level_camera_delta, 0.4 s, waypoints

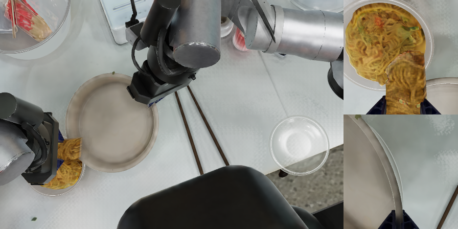R -40 935 195, -32 93 -17, 80 36 48, 7. L -212 941 102, 9 100 4, 1 -4 100, 34. Camera 1063, 0 98 18, 100 0 0

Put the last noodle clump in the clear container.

R500500500500500500493 L487502487497500505497
